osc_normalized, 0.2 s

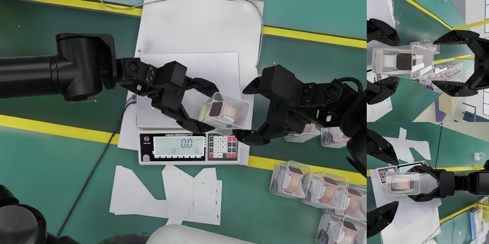R 389 51 291, -13 57 -81, 97 23 0, 86. L 380 90 219, 19 -83 -52, -97 -23 0, 66. Camera 177 69 1008, 18 10 -98, 49 -87 0

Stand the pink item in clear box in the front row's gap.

[0.000, 0.000, 0.000, 0.000, 0.000, 0.000, -0.86, 0.032, -0.101, 0.076, 0.001, 0.002, 0.003, 0.46]
